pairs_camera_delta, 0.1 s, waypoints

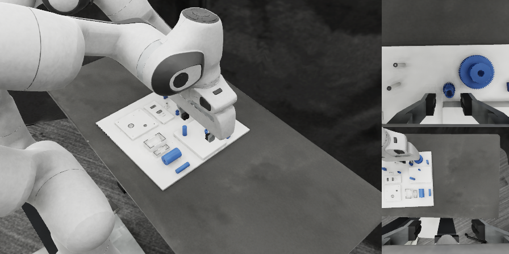R 15 -4 870, -1 70 71, 64 55 -54, 78. L 46 -55 1295, 0 71 70, 66 53 -53, 35. Camera 922, 0 -71 -71

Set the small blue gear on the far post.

L: position x=+2 y=+3 z=+3 rotation rx=+0.1 ry=+0.0 rz=+0.0 grip=+1
